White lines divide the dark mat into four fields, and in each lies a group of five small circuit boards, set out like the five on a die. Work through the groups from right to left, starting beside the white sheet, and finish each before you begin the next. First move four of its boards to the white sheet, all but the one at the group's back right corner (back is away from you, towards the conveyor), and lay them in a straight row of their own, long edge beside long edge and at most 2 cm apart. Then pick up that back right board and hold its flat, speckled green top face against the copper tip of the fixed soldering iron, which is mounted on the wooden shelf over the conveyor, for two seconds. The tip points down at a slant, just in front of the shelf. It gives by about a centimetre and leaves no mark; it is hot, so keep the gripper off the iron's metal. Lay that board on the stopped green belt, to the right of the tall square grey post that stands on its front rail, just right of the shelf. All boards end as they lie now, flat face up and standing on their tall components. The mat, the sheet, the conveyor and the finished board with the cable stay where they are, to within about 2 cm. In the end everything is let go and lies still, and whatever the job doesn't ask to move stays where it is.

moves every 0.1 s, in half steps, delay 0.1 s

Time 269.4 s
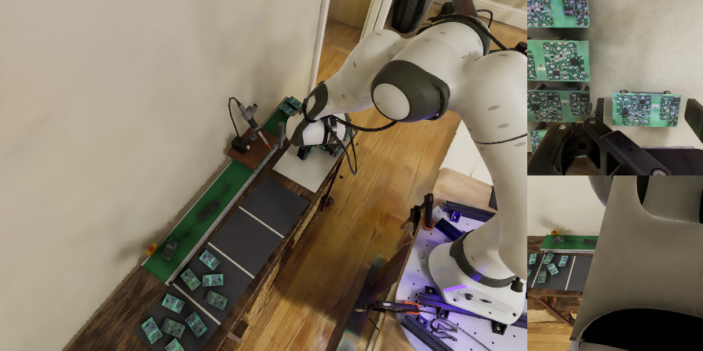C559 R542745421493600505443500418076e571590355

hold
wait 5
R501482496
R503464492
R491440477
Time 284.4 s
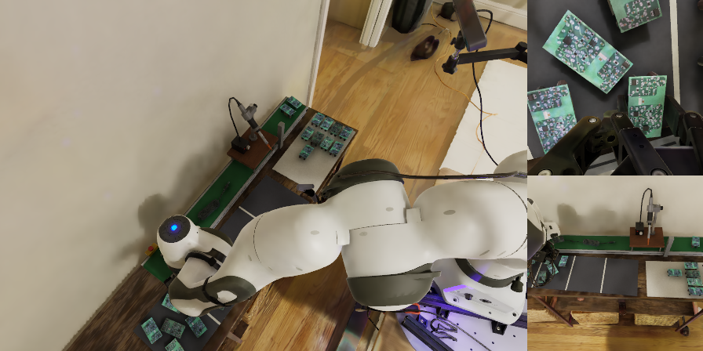C559 R444745302490599490427486433037e542611291

R498500500500498500467
R498500500500500500467
R498500500500500500467
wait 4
R502478500
R508456499
R513430506
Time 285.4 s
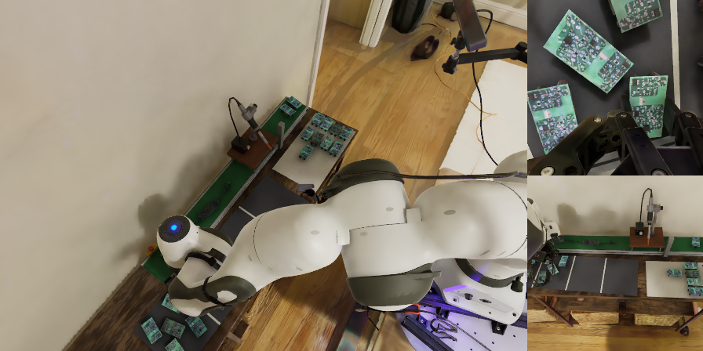C559 R444745303490599490427486433033e542610291

R521412511
R544422530500494498490
R566438546500488498490
R579460556500486498490
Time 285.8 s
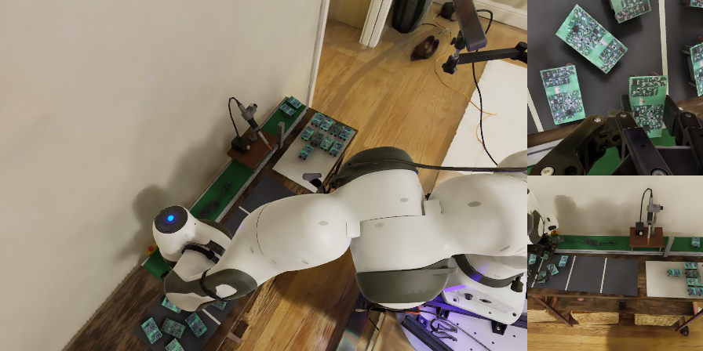C559 R445735305490599491428486432033e544601292

R584478560498480500490
R582486564498474502490
R578492560497470504490
R575492557495466503490
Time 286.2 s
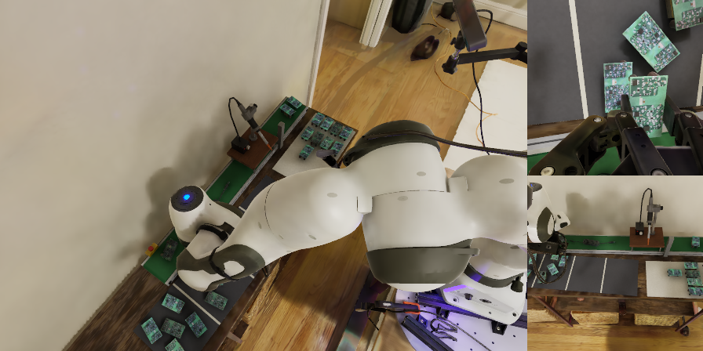C559 R456731315493599491436488424033e546592295

R573490553495466503490
R569488552497466504490
R569486552497466506490
R569488554499464506490
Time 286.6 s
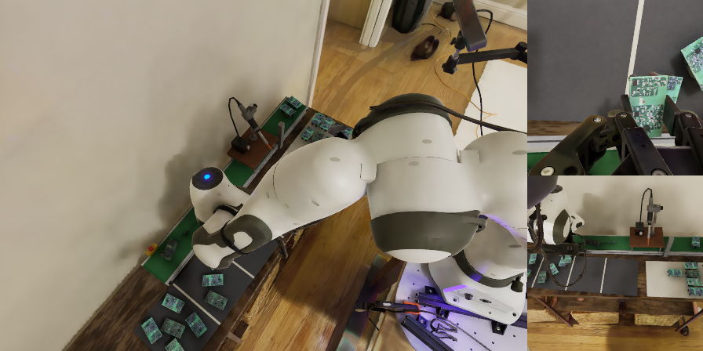C559 R468732325495599488451487414033e549586302

R569488552499464504490
R569488554499464504490
R569486556499462504490
R567486556499462504490
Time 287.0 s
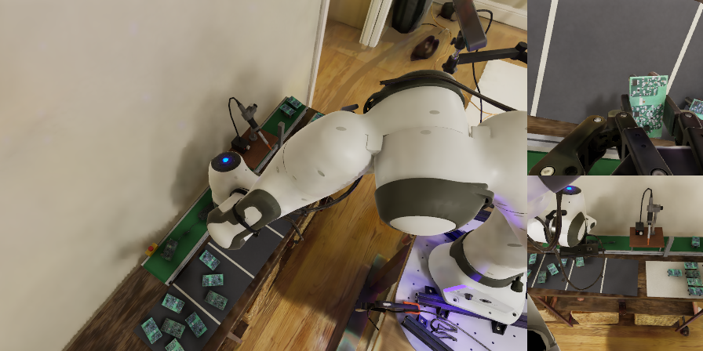C559 R480732336498599486469486406033e552582310

R567486558499462504490
R566486560501462504490
R565486558501462504490
R565488558501462504490
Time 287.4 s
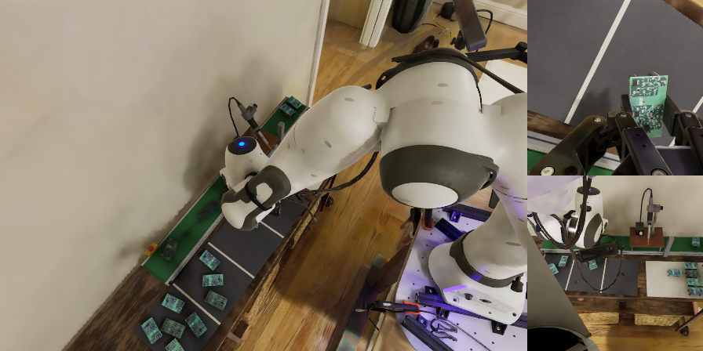C559 R490731344500599485485485402033e554579316

R565488558501462506490
R563488557501462506490
R563488557501462506490
R562486559501462504490
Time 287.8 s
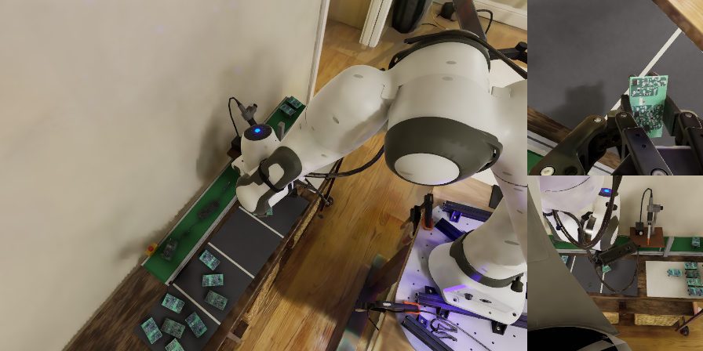C559 R501732354503599485504485401033e558576322

R560486559501462504490
R560486559501462504490
R560486559501462504490
R561488557501462506490
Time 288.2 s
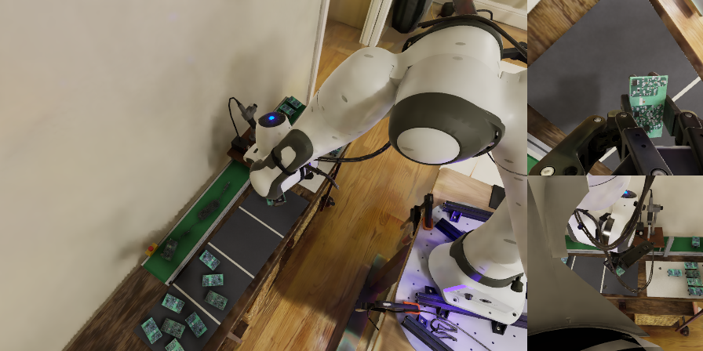C559 R512731364506599485522484404033e561574328

R560488559501462506490
R562488561501462506490
R560488561501462504490
R558488561501462504490
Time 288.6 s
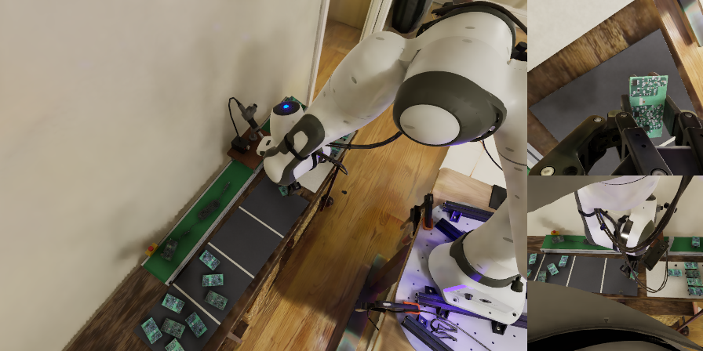C559 R525731375508599486542484411033e566573334

R558488563503462505490
R556488560503462507490
R560488563503462507490
R561488565503460505490
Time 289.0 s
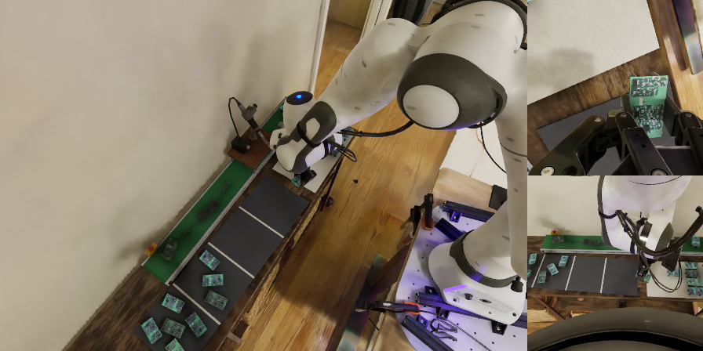C559 R534731383510599487556483419033e570572339

R559488565503462505490
R559488567503462505490
R559490571503464505490
R560492573503464505490
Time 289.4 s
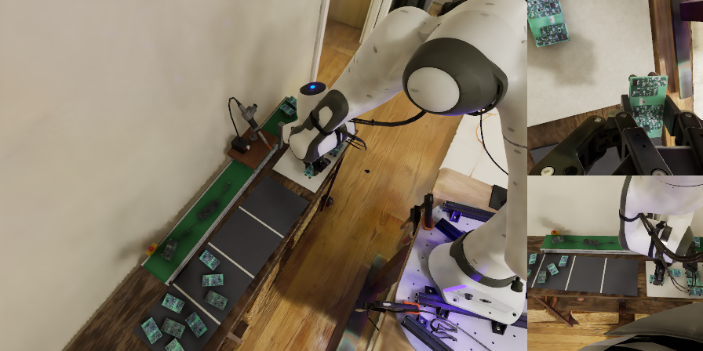C559 R544731392512599488570483431033e574572344

R539492554503474505490
R539500554503480505490
R538508558506484503490
R541514564506484503490
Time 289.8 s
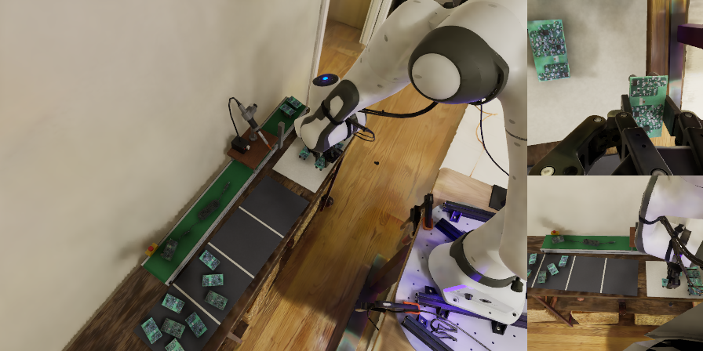C559 R554731400513599489578483440033e578572348

R532534559506488503490
R519550549504492503490
R505556539504494503490
R492560531504496503490
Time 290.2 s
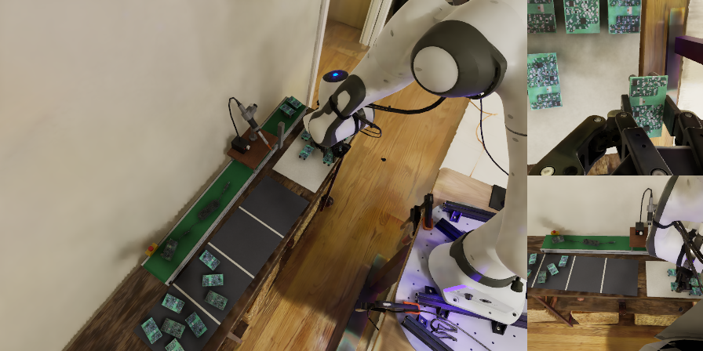C559 R561733405513599489580483442033e580573351

R482556526506496503490
R479546523505496505490
R479538523505496505490
R479534521503496505490
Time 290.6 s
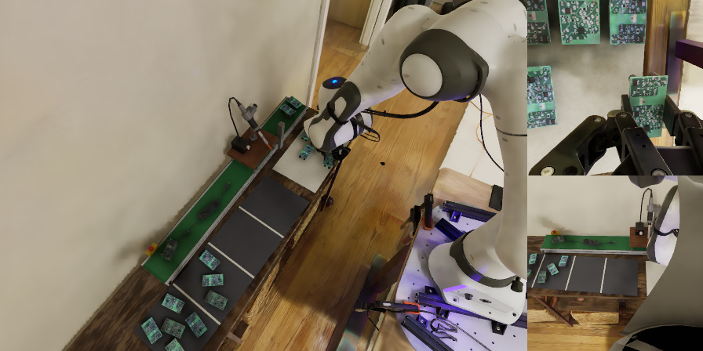C559 R562739406514599490580483443033e579578354

R479526521503498505490
R479526521503498505490
R479526521503498505490
R481526518503498505490
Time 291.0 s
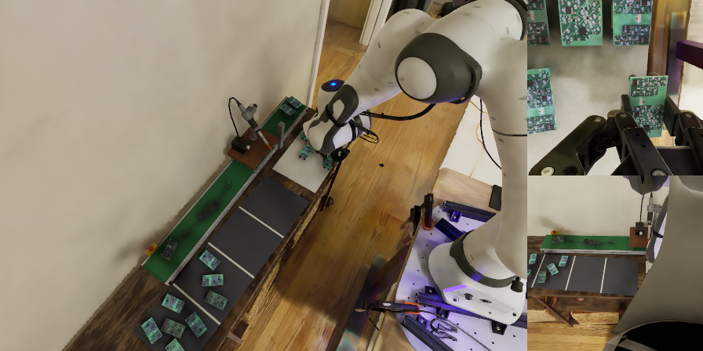C559 R562741406514598490580483443033e578580355

R484526514503498505490
R482524514503498505490
R482520516503498507490
R479516517505498507490
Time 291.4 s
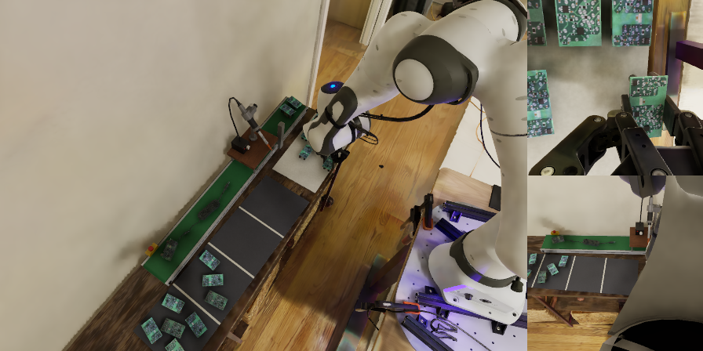C559 R562742405514598490580482443033e578581355

R479514519505498507490
R481514518503498505490
R482514516503498505490
R486514514
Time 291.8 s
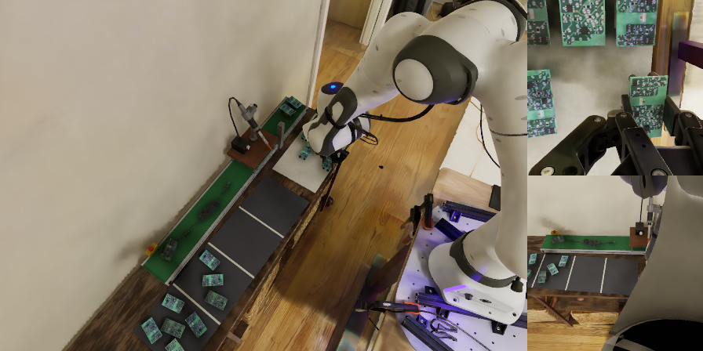C559 R561743406513599490581484443033e578581356

R490512513
R497508508
R497502504
hold
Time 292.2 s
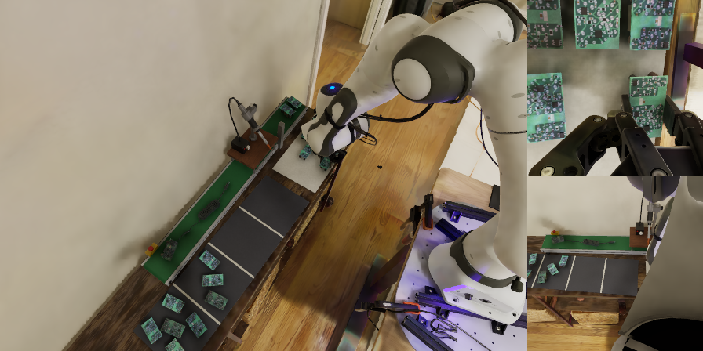C559 R560745408512599492582485444033e579583357

R498496498
R498496498
R501496496
R500496498
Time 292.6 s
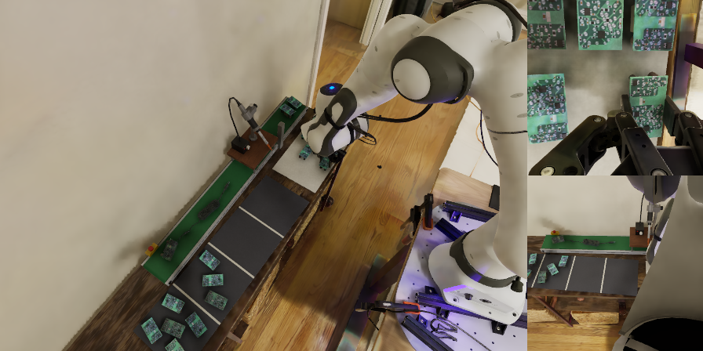C559 R560745408512599492582486444033e579583358

R500496498
R500496498
R500496498
R500496498
R500496498
R500496498
R502496498
R502496498
R502496498
R502496498
R504496499500500500520
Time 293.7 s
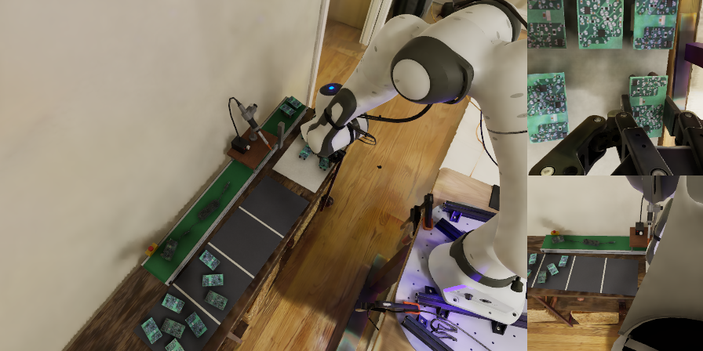C559 R559745408512599492581486444033e578583357

R504496499500500500520
R504496499500500500520
R505498497500500500513
R505498497
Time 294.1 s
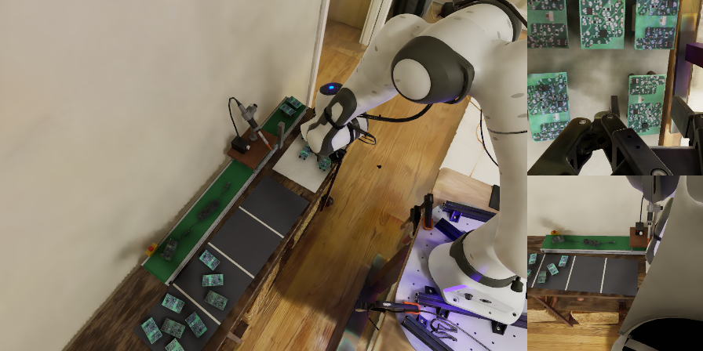C559 R559744408512599492581486444053e578583357

R505500495
R505500497
hold
hold
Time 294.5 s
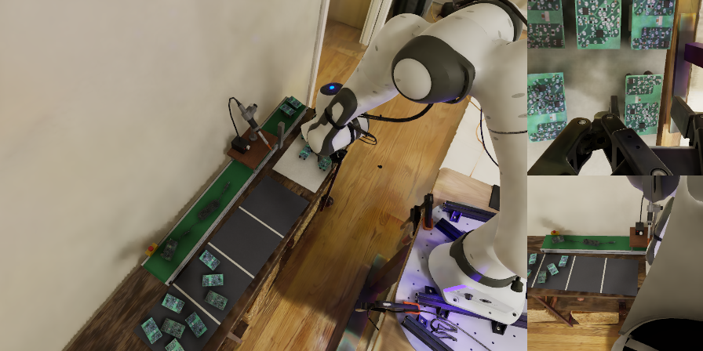C559 R560744408512599492581486444053e579583357

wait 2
R503480496
R505462493
R489440478
R471424464
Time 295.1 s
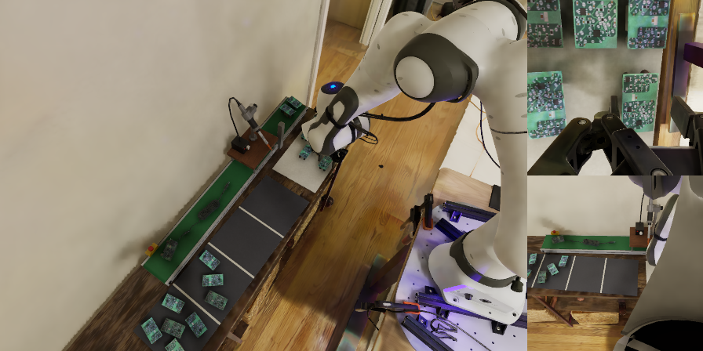C559 R560742407512599492581486443053e579581356

R451434445498494500500
R439452431496492499500
R436470424496490501500
R454488443498492502500
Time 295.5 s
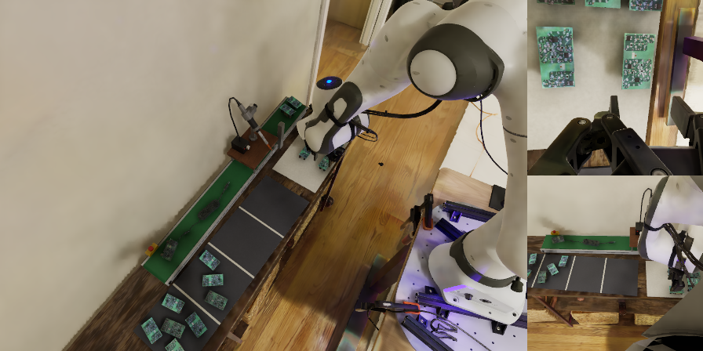C559 R553733401511599492583486446053e579573350

R453498445498492502500
R449502444497492504500
R438504439497490504500
R446502452497492504500
